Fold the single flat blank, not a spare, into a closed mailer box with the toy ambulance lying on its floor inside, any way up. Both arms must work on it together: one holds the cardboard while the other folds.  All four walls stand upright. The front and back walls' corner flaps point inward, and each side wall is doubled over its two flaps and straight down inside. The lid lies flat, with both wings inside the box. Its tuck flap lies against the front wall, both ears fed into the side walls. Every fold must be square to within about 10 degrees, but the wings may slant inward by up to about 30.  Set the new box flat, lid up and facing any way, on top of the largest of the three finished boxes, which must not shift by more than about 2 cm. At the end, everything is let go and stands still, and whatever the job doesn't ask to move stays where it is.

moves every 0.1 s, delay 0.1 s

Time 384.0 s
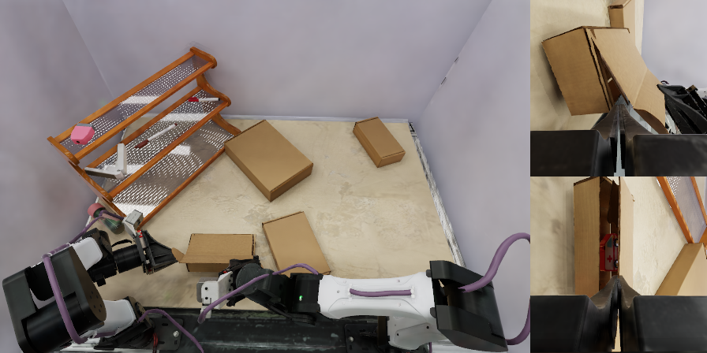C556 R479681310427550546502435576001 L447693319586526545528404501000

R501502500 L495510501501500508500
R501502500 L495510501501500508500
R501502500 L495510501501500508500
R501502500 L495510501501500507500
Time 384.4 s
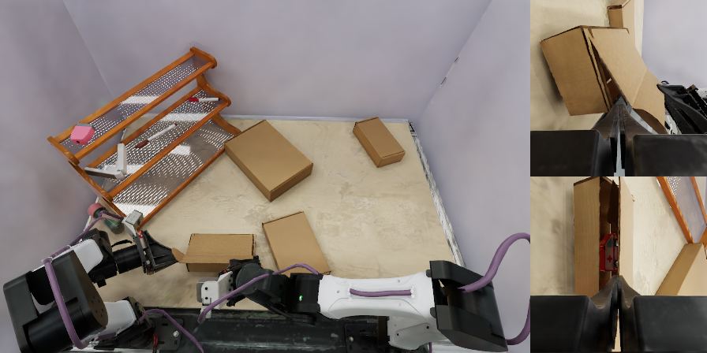C556 R479681310427550545502435576001 L447693319585526545529404500000

R501502500 L496510500499500507500
R501502499 L496509499498500505500
R501502499 L498507498498500504500
L498504499
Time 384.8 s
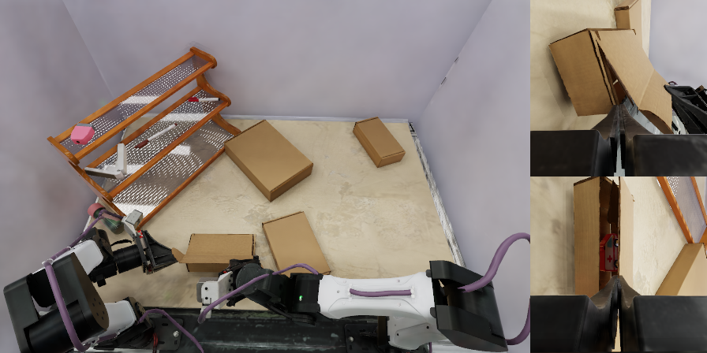C556 R479681310427550545502435576001 L446694319584529545533406499000

R501502500 L500502499
R501502500
hold
hold
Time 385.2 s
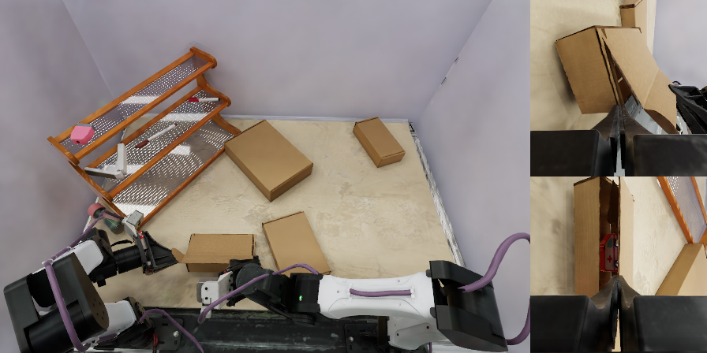C556 R479682310427550545502435576001 L446695319584531545535406500000

hold
L501498502
L502498503500499499500
L506498504
L510498504
L512497503
L510497504
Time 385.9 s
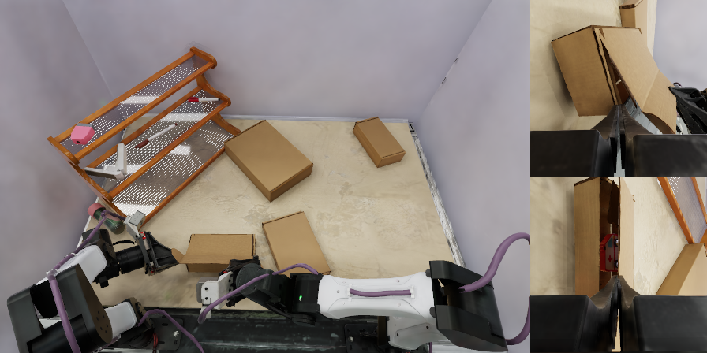C556 R479682310426551545502435576001 L448695318583532545535407500000

L505498504500500499500
L502501504
L500505504501500499500
L500510503
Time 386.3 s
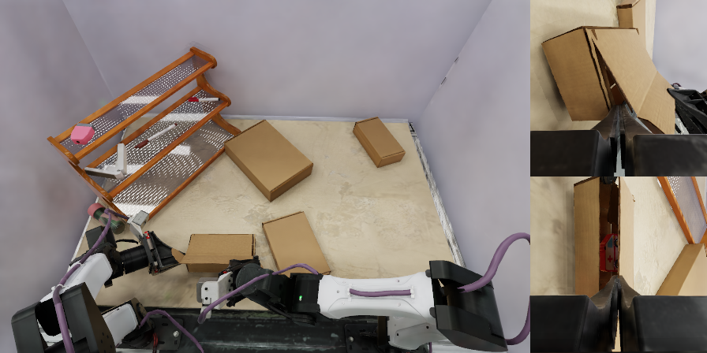C556 R479682310426551545502435576001 L450695319583531546535406500000

L500513502
L500514502
L499509503
L499508503503501501500
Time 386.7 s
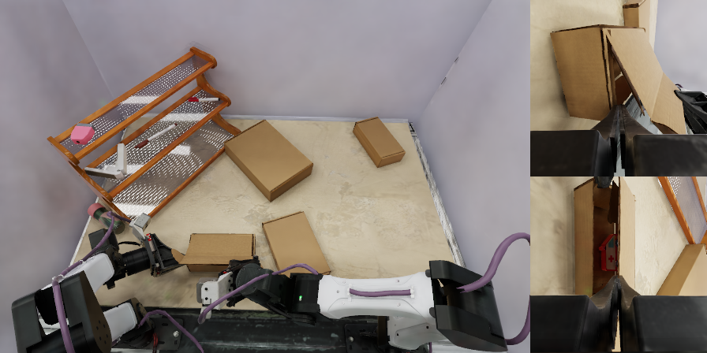C556 R479682310426551545501435576001 L450699318583531545534406501000

L499507503503501501500
L499509502
L500510501
L499512501
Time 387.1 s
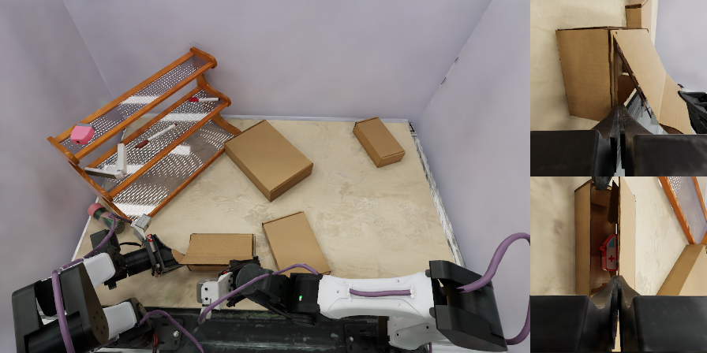C556 R479682310426551545501435576001 L450701319584530545533406501000

L499511501502501502500
L499511500500500502500
L499511499500500504500
L498511499500500505500
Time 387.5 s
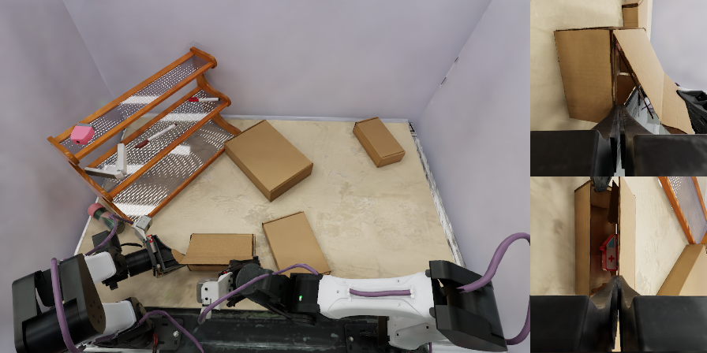C556 R479682310426551545501435576001 L450701319585527545530405500000

L498511499500500505500
L498511500499500505500
L498511499499500505500
L498511499499500505500
L498511500500500505500
L498510499500500505500
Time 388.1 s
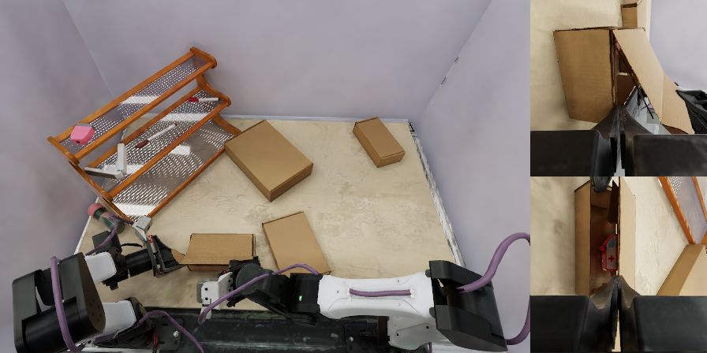C556 R479682310426551545501435576001 L451701319585526545529404500000

L498510499500500505500
L498510499500500505500
L498510499500500505500
L498509499500500505500
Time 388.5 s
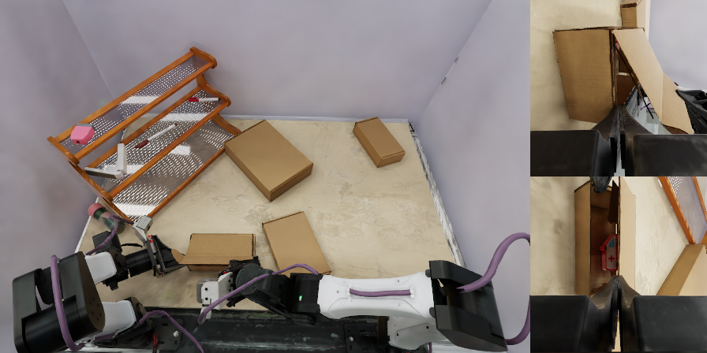C556 R479682310426551545501435576001 L451701319586526545529404500000

L498510499500500505500
L498510499500500505500
L498510499500500505500
L498509499500500506500
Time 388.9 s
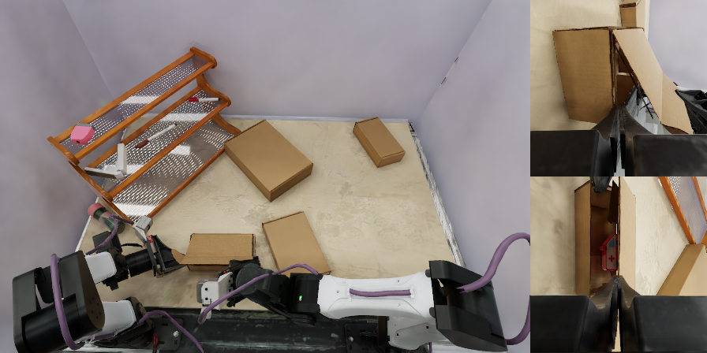C556 R479682310426551545501435576001 L451701319586525545528404500000

L498509499500500506500
L497509499500500506500
R501499502499500500499 L497509499500500506500
R501499502497500499499 L497509499500500506500
R501494506495499499499 L498509499499500506500
R501489509492499498499 L498509499499500506500
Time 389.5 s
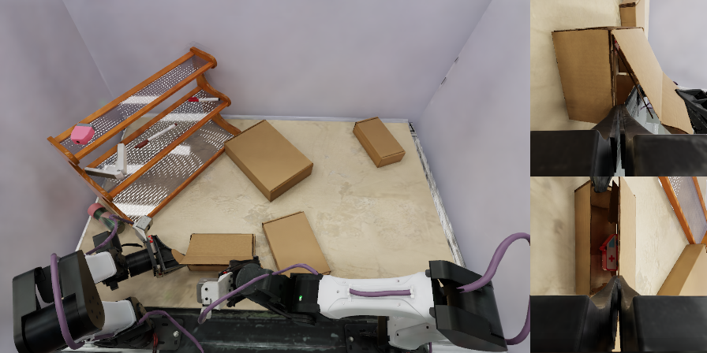C556 R479682310426551544501435576001 L451701319586525545529404499000

R500483514490499498499 L498509499499500505500
R500478516490499498499 L497510500499499506500
R500478516491499499499 L497510500499499506500
R499478517491499500499 L498510499499499506500
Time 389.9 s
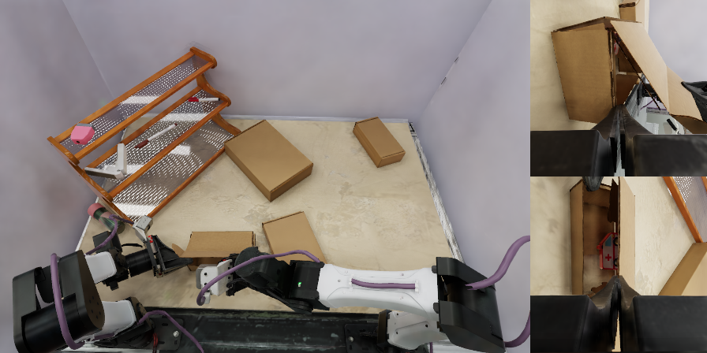C556 R479680314427555541501442581001 L451701319586525545529404499000

R499478520492499500499 L497510499499499506500
R499478522492499501499 L497510499498499506500
R499482523492499500499 L497510499498499505500
R499486522492498499499 L498510499498500505500
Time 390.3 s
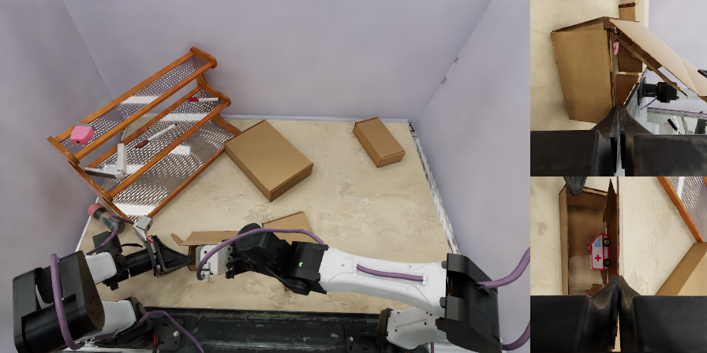C556 R479674320427557537502448585001 L451701319586525545529404498000

R498489523492498499499 L498510499498500506500
R498492524493498499499 L498510499498500505500
R498494523493498499499 L497509500498499505500
R498497522493498499499 L497510500498499506500
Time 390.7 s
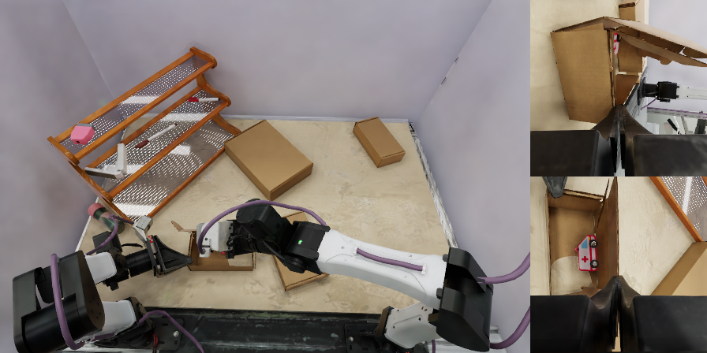C556 R479670328426558534503453588001 L451701319586525545529404498000

R498500522492498499499 L497509499498499506500
R498502522492498499499 L497509499498499505500
R498504522491498499499 L497509500498499505500
R498506521491498499499 L498510499498499505500
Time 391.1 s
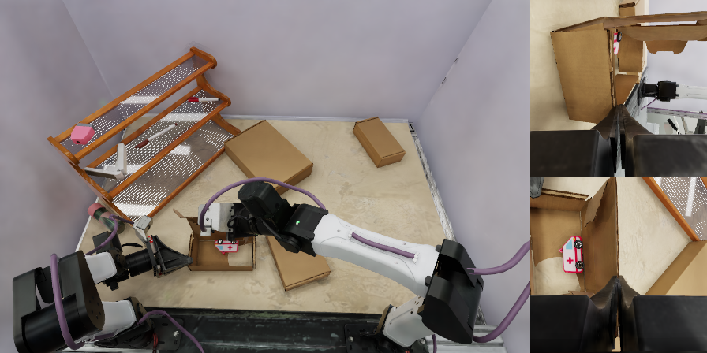C556 R479669336426559532504456590001 L451701319586525545529404498000

R499508519491498499499 L498510499498500505500
R499510518491498499499 L498510499498499505500
R498511516492497499499 L497510500498499506500
R497512515492497499499 L497509500498499506500
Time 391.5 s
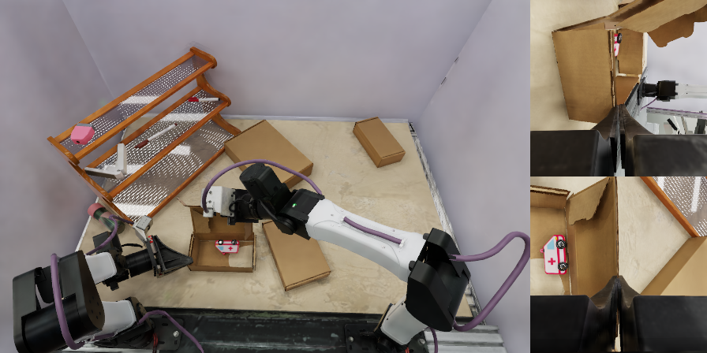C556 R480670343427561532505459591001 L451701319586525545528404498000

R496513513492496500499 L497510500498499506500
R495511510493495500499 L497509500498499506500
R493506504494494501499 L497509500498499506500
R492504502495493502499 L497509500498499506500
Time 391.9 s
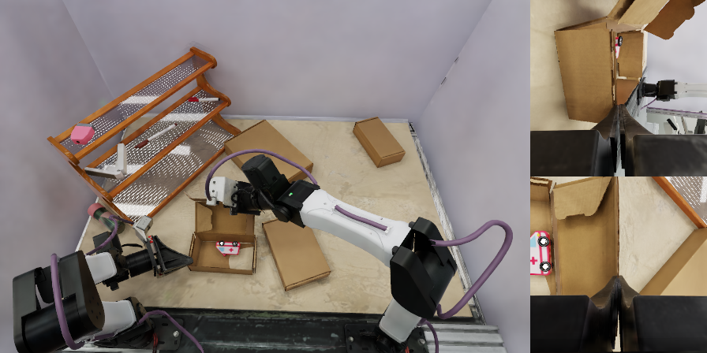C556 R481676351429564531508464593001 L451701319586525545528404498000

R492502501496493502499 L497510500498499506500
R491501501496493502499 L497510500498499506500
R491499500496493502499 L497509500498499506500
R491497498497493503499 L497510500498499506500
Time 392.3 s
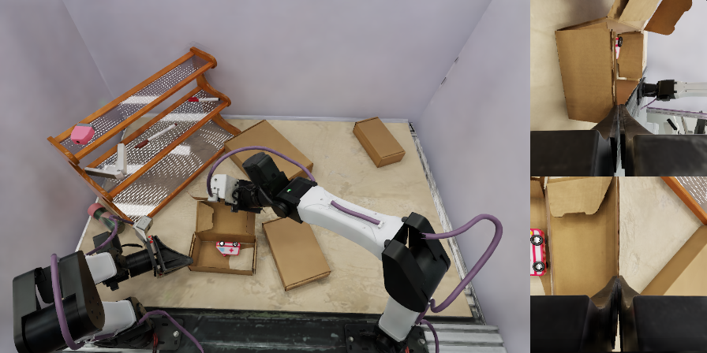C556 R482679353430565529508466594001 L451701319586525545528404498000

R491494497498493503499 L497509500498499506500
R492492495499493503499 L497509500498499506500
R492491494499493503499 L497510500498499506500
R492489492499493503499 L497510500498499506500
R492487491500493503499 L497509500498499506500
R491487490500493503499 L497509500498499506500
R492486490500493503499 L497509500498499506500
R493486491500494503499 L497510500498499506500
R493486491500494503499 L497509500498499506500
R493486491500494503499 L497509500498499506500
R493486491500494503499 L497510500498499506500
R493486491500494503499 L497509500498499506500
R493486491500494503499 L497509500498499506500
R493487492500494503499 L497510500498499506500
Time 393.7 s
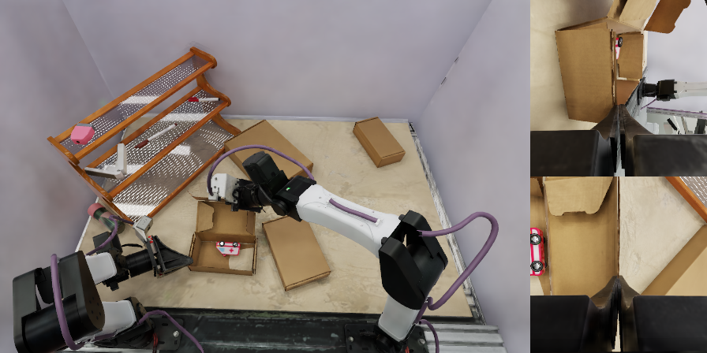C556 R482680354430566529508467594001 L451701319586525545528404498000

R493488492500495503499 L497510500498499506500
R493489494501495503499 L497510500498499506500
R494492495501496503499 L497509500498499506500
R494494497501497503499 L497509500498499506500
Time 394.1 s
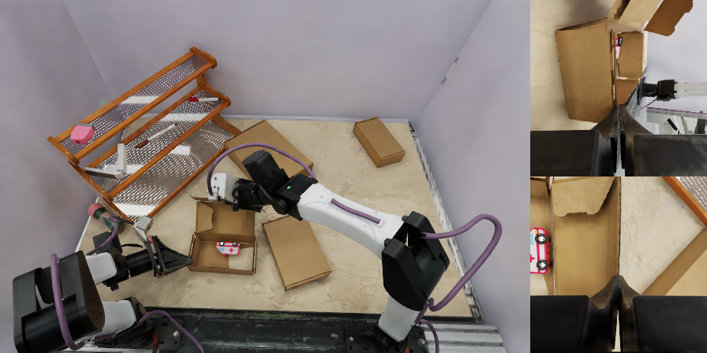C556 R481678352429565526505468595001 L451701319586525545528404498000

R496498498 L497510500498499506500
R496499499 L497510500498499506500
R497500500 L497509500498499506500
R497500500 L497509500498499505500
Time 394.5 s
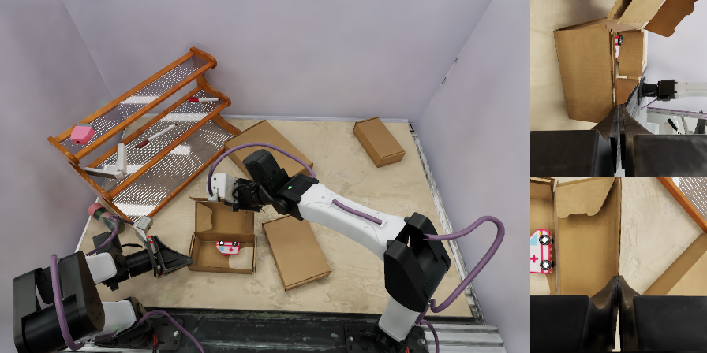C556 R481677352428565525504467594001 L451701319586525545529404498000

R498501500 L497509500498499505500
R498501500 L497509500498499506500
R499501500 L497509500498499506500
R500502501 L497509500498499506500
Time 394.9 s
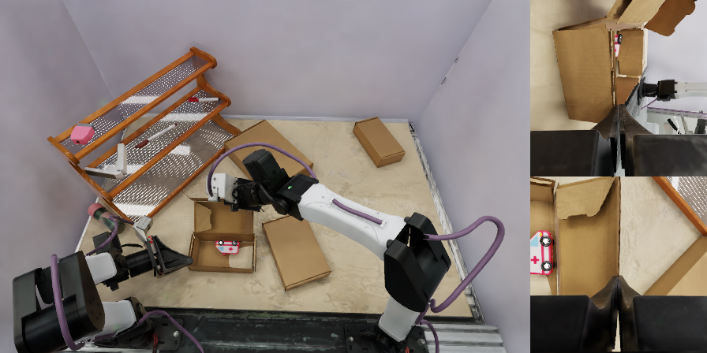C556 R480676352427564525503467594001 L451701319586525545529404498000

R500503501 L497509500498499505500
R500503500 L497509500498499505500
R500503500 L497509500498499505500
R500503500 L498508500497499505500
R501503500 L498506500497499505500
R501503500 L500502500496499504500
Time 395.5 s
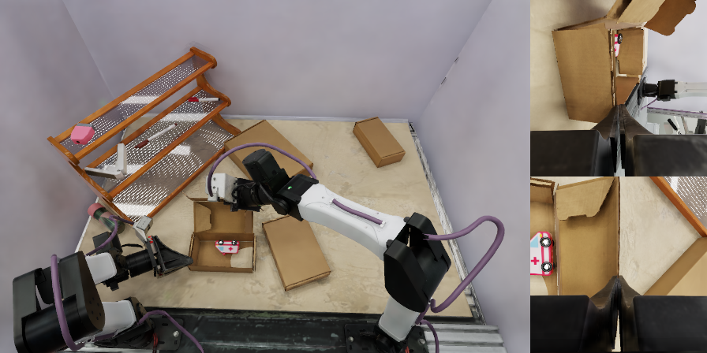C556 R480676352427563525503466594001 L451701319586525545529404498000

R501503500 L501498499496499504500
R501502500 L502490499495499503500
R501502500 L502482499496499502500
R502502500 L502477499496500499500
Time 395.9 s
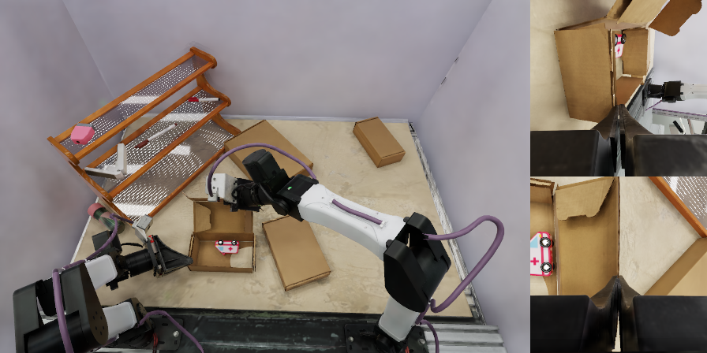C556 R480676352426563525503466594001 L451701319584529545533406498000

R502502501 L502473501497500497500
R504503503 L502474503498501495500
R506503506500502498499 L503477503499501494500
R506502506500502498499 L503481504499500496514
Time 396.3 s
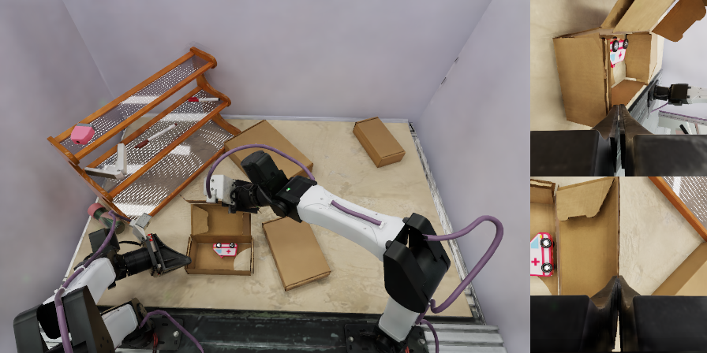C556 R478676350425562523503468595001 L450699318581536546540409501000

R506502506500502498499 L502483505499499499506
R505502505 L501483508500498507508
R504502504 L500484509501498513500
R504502504 L500483511501497517510
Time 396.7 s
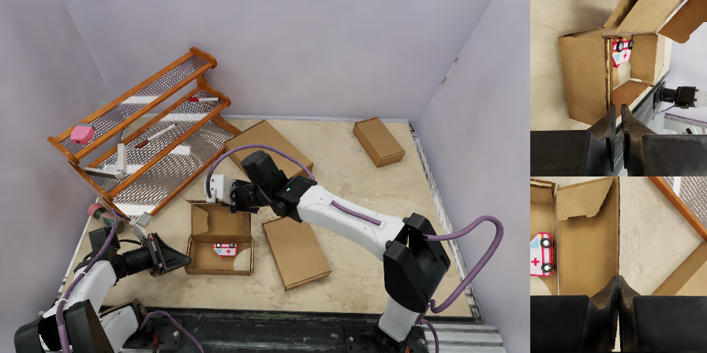C556 R478676350425562523503468595001 L450699318577543547548412501006

R504502504 L499484512501496519508
R503501503 L499485511500495519512
R501501503 L498486511500494520507
R500500502 L497487511501494521511
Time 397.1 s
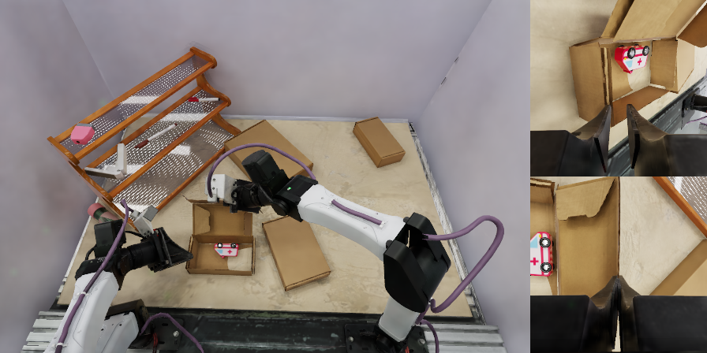C556 R479677351426563523503468595001 L450698320565558549568426497018

L495488512502493522507
L495488513502493522511
L494488513502492523507
L495486513503492523511
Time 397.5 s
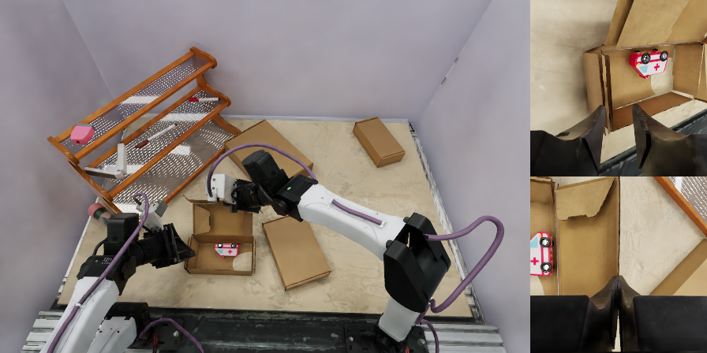C556 R479676351426564523503469595001 L450698322548571552585447495031

L496483514505492522507
L497483515505492521511
L497484514505491521506
L500485514505492518509
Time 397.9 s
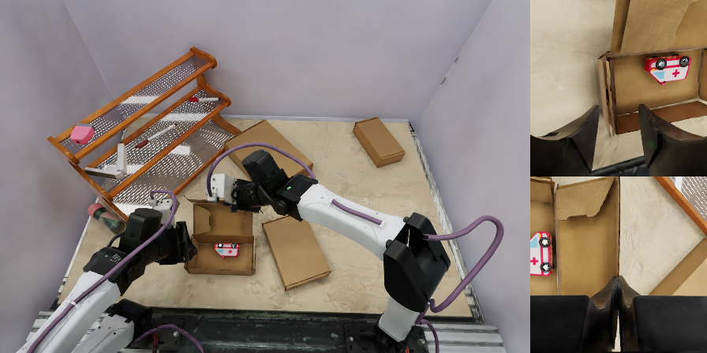C556 R479677351427564524503469595001 L450696324528579555596471493043

L503485514506493515506
L504488513505494507500
L505489512505494501500
L507491511504495496500
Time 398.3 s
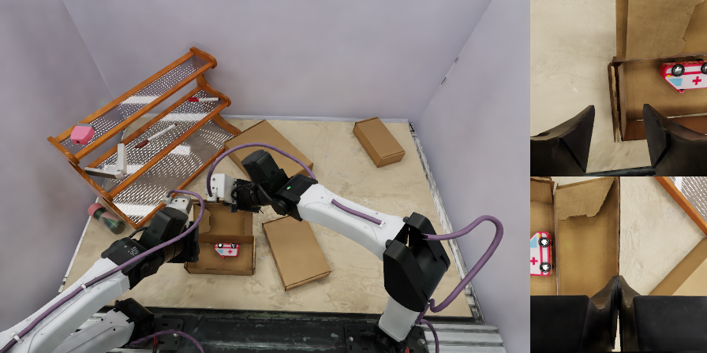C556 R479677351427564524503469595001 L449698325510582556599492494050

L510492510504497494500
L512493509503498493500
L512495507502498493500
L511495505501498493500
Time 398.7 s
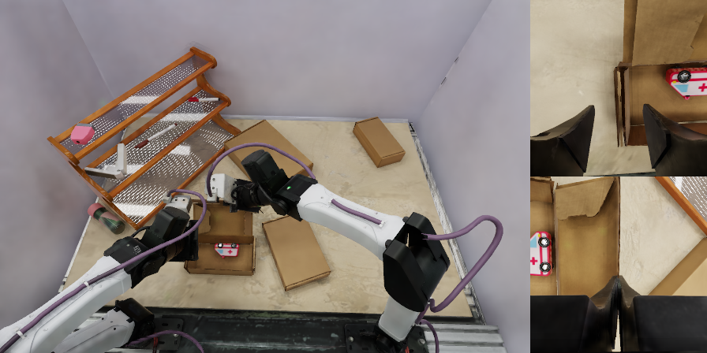C556 R479677351427564524503469595001 L449698326507581558600494496050

L511495504501498493500
L511494504502498492500
L511493504502498492500
L511493504502499492500
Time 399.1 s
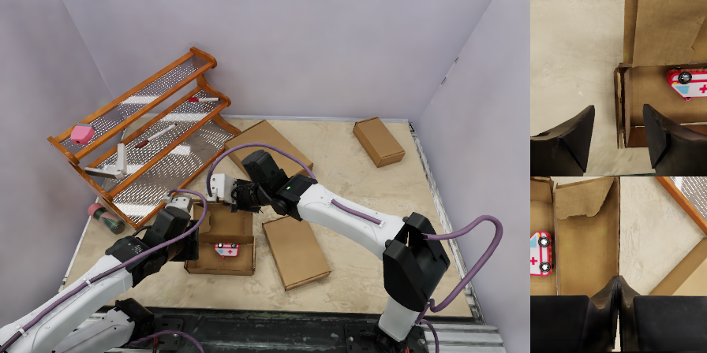C556 R479677351427564524503469595001 L449698326507582557600495496050

L511493504502499492500
L511493504502499493500
L510494503501500494500
L508495502501500495500
